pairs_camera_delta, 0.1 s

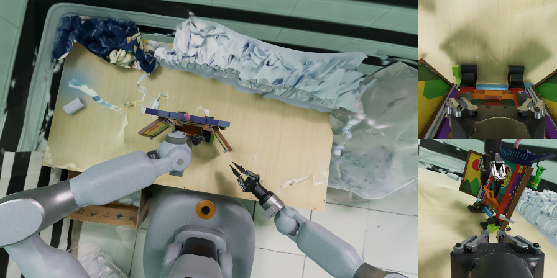R 101 111 889, -67 -66 33, 60 -75 -29, 16. L -77 -23 877, 6 -23 97, -99 -16 2, 84. Camera 987, -1 -6 -100

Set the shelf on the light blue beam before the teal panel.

R: grip=+1 | L: position x=-1 y=+3 z=+2 rotation rx=+2.4 ry=+0.5 rz=-0.1 grip=-41
